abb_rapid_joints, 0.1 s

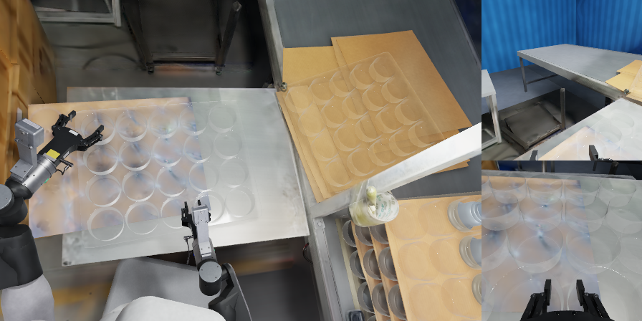R joints -21 9 -33 -118 2 35 -14, 375 6 63, 80 33 -51, 38 -92 0, 34. L joints 6 13 -31 -127 -6 47 -44, 467 324 287, 93 -26 -25, -27 -96 -1, 70. Camera 148 48 1087, 37 -15 -92, 18 -96 23
T_ROB_R: MoveAbsJ [-21.1,9.3,-33.0,-117.7,2.0,34.6,-14.0], vmax, fine, tool0;
T_ROB_R: g_MoveTo 33.7;
T_ROB_L: MoveAbsJ [6.3,13.2,-30.6,-126.7,-6.1,46.9,-43.8], vmax, fine, tool0;
T_ROB_L: g_MoveTo 70.4;

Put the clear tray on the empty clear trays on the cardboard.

T_ROB_R: MoveAbsJ [-20.4,9.2,-33.8,-116.2,2.8,33.5,-15.3], vmax, fine, tool0;
T_ROB_R: g_MoveTo 32.0;
